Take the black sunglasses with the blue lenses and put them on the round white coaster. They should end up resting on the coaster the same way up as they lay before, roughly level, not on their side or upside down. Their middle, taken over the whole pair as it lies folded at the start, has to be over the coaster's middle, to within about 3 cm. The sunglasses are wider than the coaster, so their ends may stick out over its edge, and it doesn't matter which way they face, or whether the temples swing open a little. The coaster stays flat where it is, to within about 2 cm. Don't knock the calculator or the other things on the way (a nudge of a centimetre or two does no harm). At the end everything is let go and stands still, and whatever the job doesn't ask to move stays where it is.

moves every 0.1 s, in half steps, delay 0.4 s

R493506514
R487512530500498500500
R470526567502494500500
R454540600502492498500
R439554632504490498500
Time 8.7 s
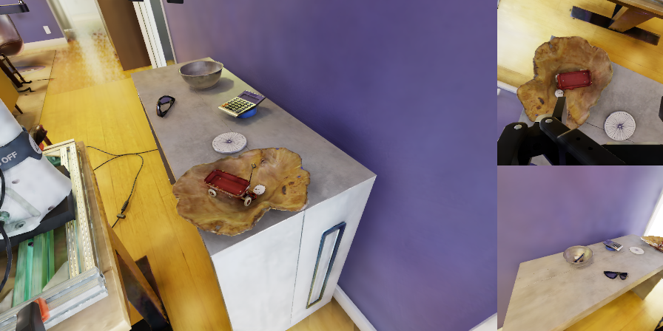C539 R471516351490599487423501564087e367431318

R430564650506490496500
R426570657506488496500
R426570657506486496500
R426570657508484496500
R426572657508482498500
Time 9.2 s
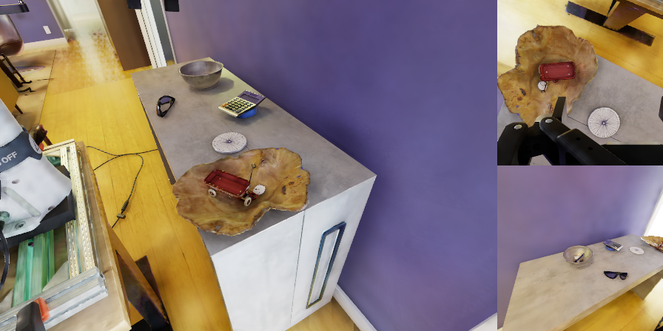C539 R464520365490599486419500558087e368430318

R428574657508480498500
R430576658508480498500
R430582658508478498500
R432584658508478500500
R434586658508478500500
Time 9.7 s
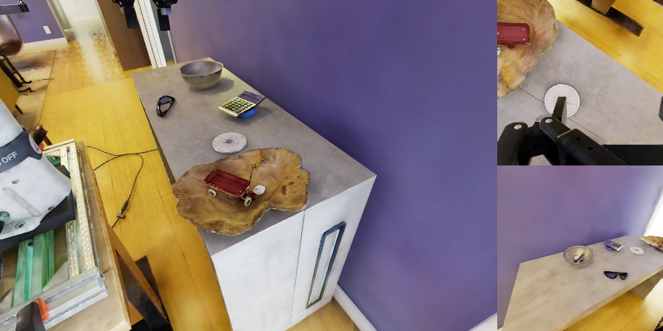C539 R449533397495599489411500546087e375428323

R436588660508480500500
R436594662508480502500
R436600662508480502500
R438606660506480502500
R442610658504480500500
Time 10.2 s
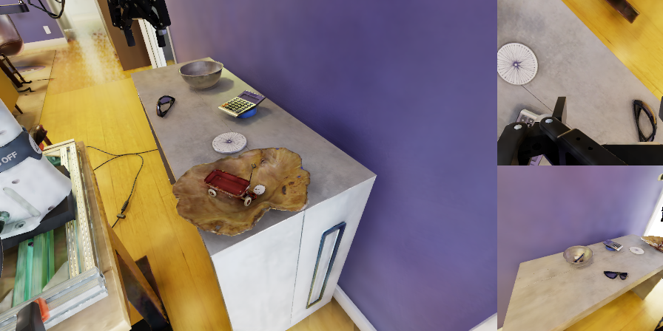C539 R436548424499600493404501530087e386426337

R449610648504482500500
R451610642504484500500
R461596623504488500500
R468584607504490498500
R479562583504494498500
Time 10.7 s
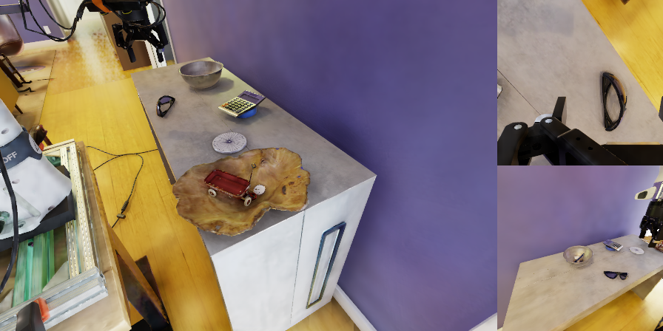C539 R424564448499600497401500516087e398428358

R488544564
R498524542
R507510526
R509502516
R510498510
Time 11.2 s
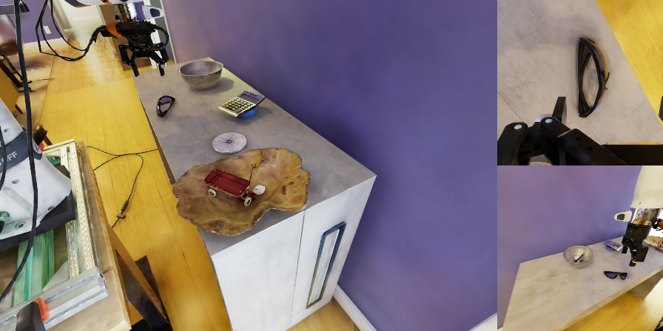C539 R415580466499600498400499508087e407438378

R506498506
hold
hold
hold
hold
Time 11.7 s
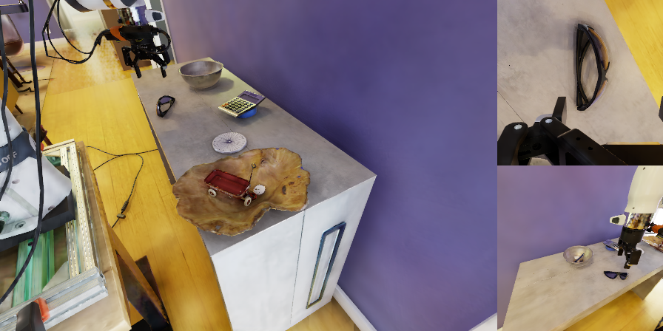C539 R415582470499600499400499508087e409441382

hold
R506520498
R508536498
R514576497
R516610499500502502500
R510620500
R506618502
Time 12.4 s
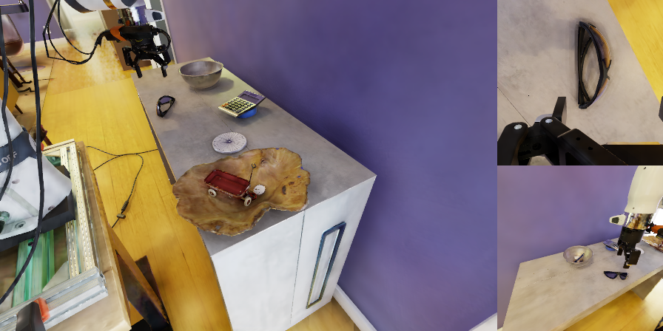C539 R416583471500600500400500508087e409442383

R502596508
R500572512
R500552512
R502538512
R502522510
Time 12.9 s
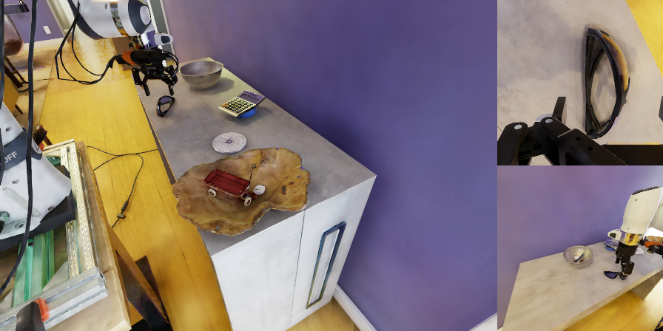C539 R418601469500600500400500509087e413450391

R502512508
R502504506
R502500504
R502498502
hold
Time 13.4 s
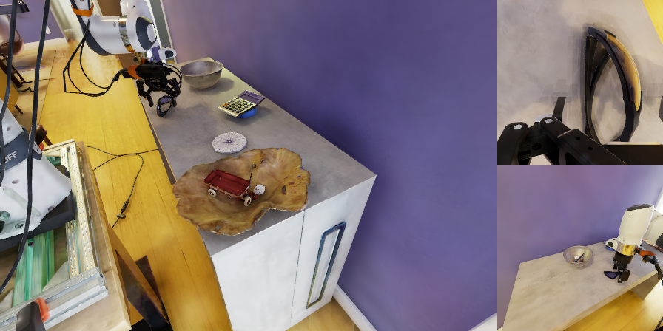C539 R418610470499600500400499509087e414457397

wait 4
R500500500500500498460
R500500500500500498460
R500500500500500500460
R500498500500500500460
R502498500500500500460
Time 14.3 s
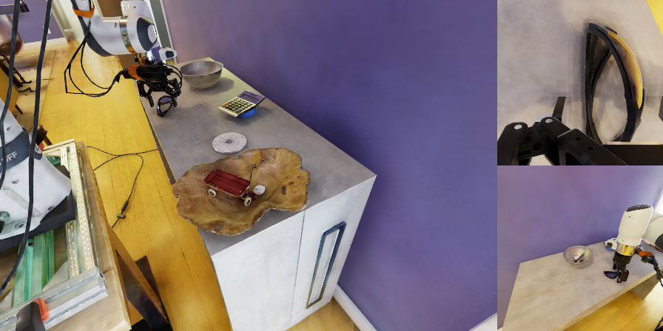C539 R418611470500600500400500509086e414457397

R502498500500500500460
R500498500500500500460
R500500498500500500460
R500500498500500500460
R500500498500500500460
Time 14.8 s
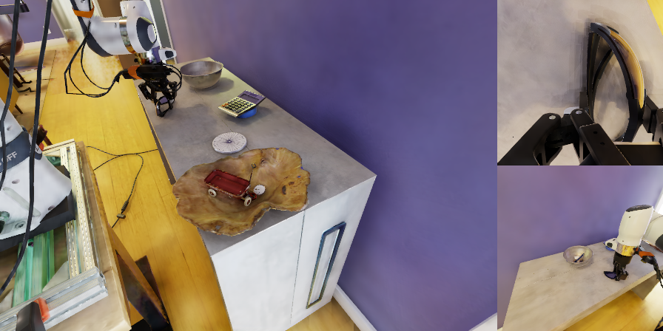C539 R418611471500600500400500509048e414457397

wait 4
R498482498
R498466498
R506422490
R515382481
R546376438
R578382397
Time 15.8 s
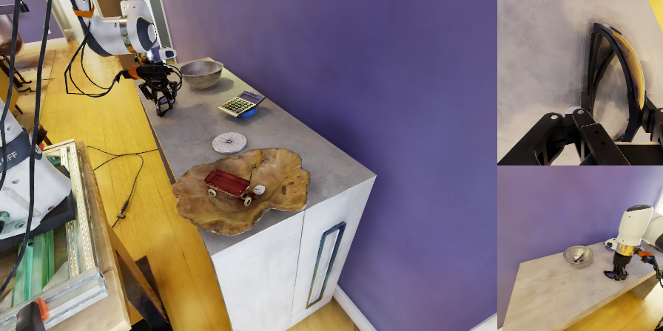C539 R418610471500600500400500509046e414456396

R605418360494498504490
R620452338494498506490
R620476334494498506490
R614486342498496506490
R611488354500496504490
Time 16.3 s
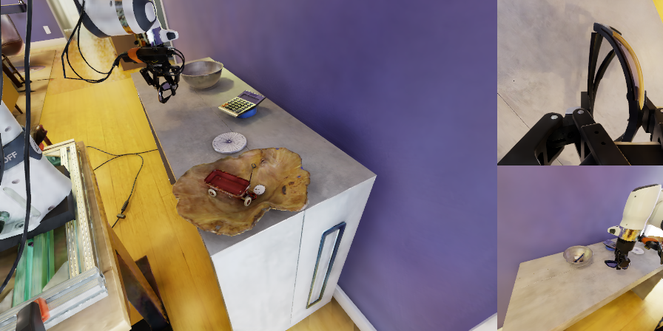C539 R427595468502600502401502510046e414447387

R611486362
R615486364
R617486366
R617496370504496502490
R615506374504496502490
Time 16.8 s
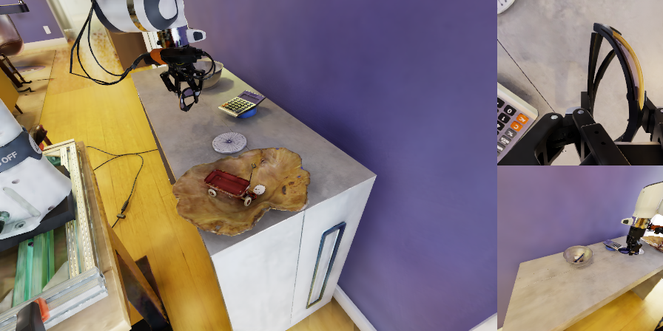C539 R453592439501600498401501511046e421440373

R590538401504496502490
R565568430504496502490
R531584467504496504490
R512590490504494504490
R508574506504494502490
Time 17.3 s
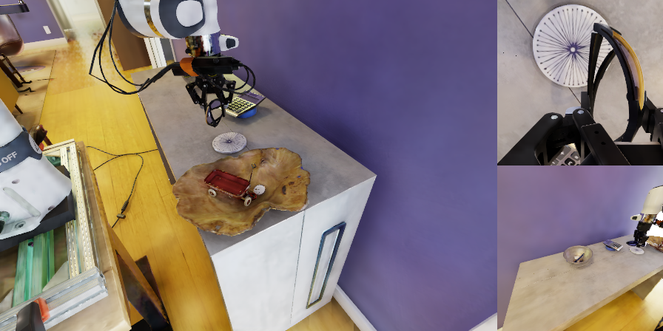C539 R478593414501600498401502511046e428439363

R510556510502494500490
R512534510
R514516511
R512506510
R512502508
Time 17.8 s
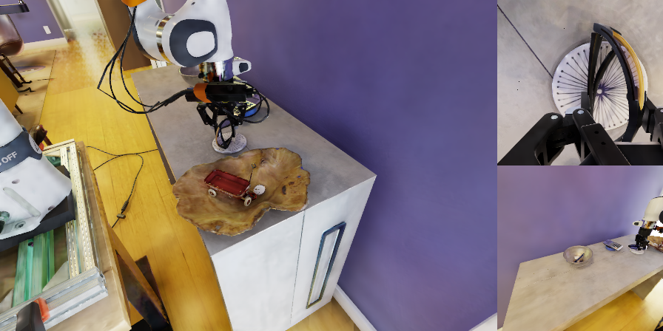C539 R482605406500600499401500511046e436445364

R510502504
R508502504
R508504502
R504504502
R502504502
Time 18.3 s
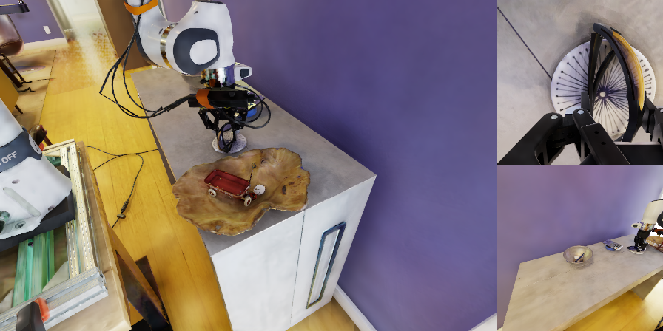C539 R483608407500600500401500511046e439447366

hold
hold
hold
hold
hold
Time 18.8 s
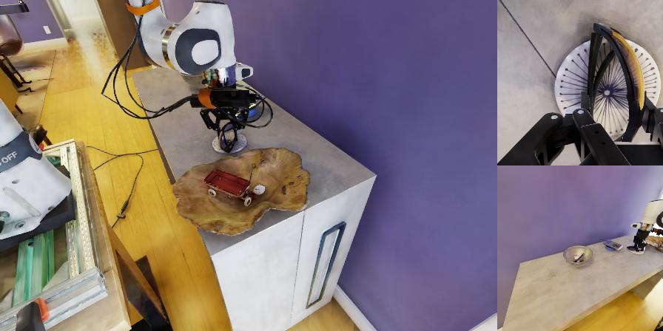C539 R484608407500600500400500509046e439448366

R500498500500500500540
R500498498500500500540
R500496498500500500540
R500496498500500500534
R500496500500500500526
R500494500500500500517
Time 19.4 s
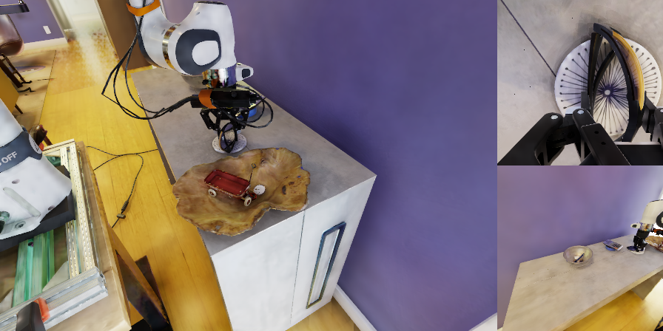C539 R484609407500600500400500509050e439448367

R500486500500500500509
R498476498
R498446498
R496418498
R490384494
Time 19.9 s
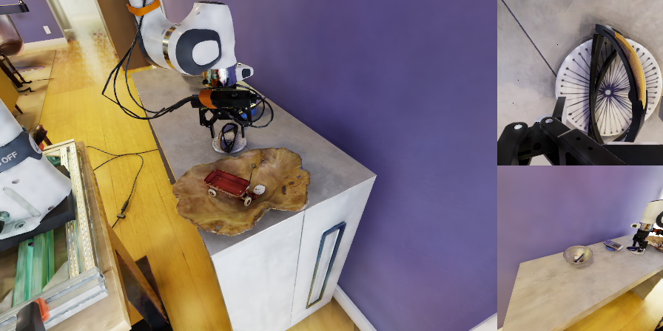C539 R484608407500600500400500509087e439448366

R482360489
R477360483498502506500
R473368481498502506500
R469400479498502506500
R469430479498502506500
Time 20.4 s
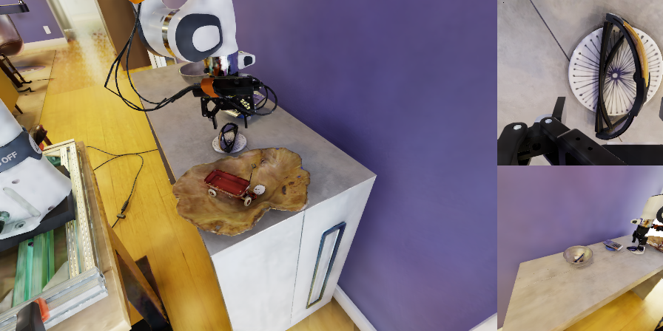C539 R487599409502600501400502508087e435443363

R469460481498502506500
R471482483500504508500
R473492485500504508500
R474496487500502508500
R476494489500502506500
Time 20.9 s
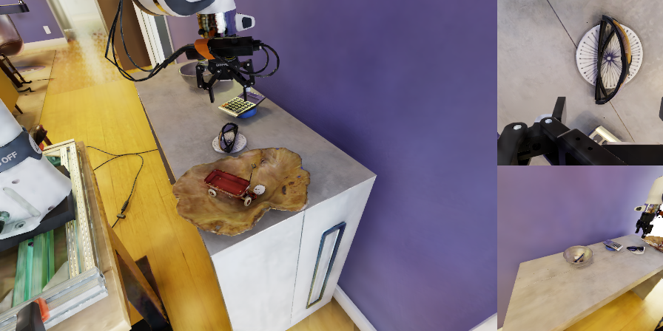C539 R487580409503600500400503508087e422434356

R478494491500502506500
R480492491
R488492494
R494494496
R498496498
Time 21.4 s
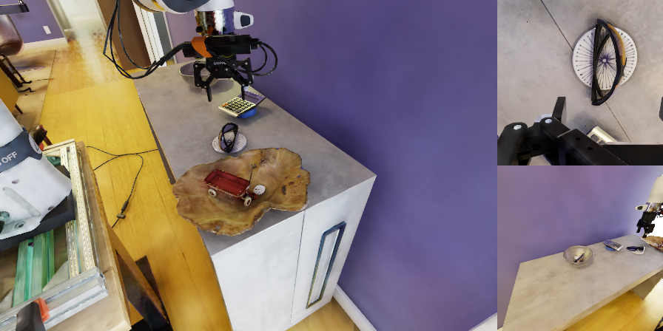C539 R486579408502600501400502508087e420433355

hold
hold
hold
hold
R502502502
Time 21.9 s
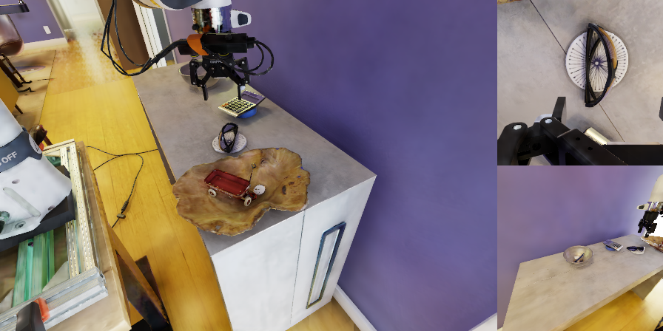C539 R484578407500600500400500509087e419432354

R502502502
R502502502
R502502502
R502502502
hold
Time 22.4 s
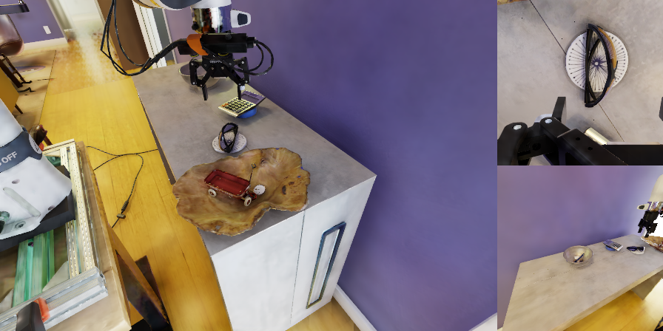C539 R484578407500600500400500509087e418432354

R502502502
R502502502
hold
R502502502
hold
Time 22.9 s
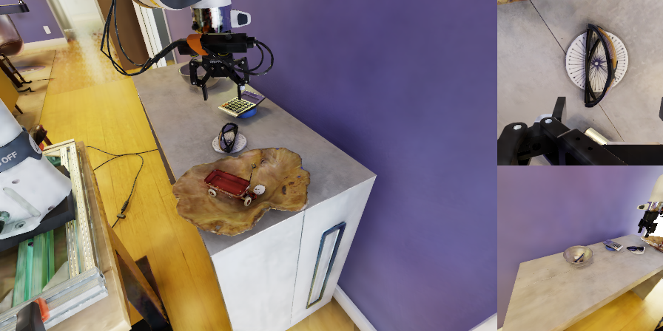C539 R484578407500600500400500509087e418432354

hold
hold
hold
hold
hold
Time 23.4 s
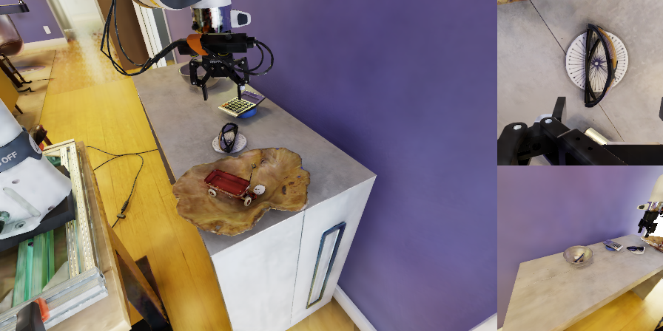C539 R484578407500600500400500509087e418432354

done
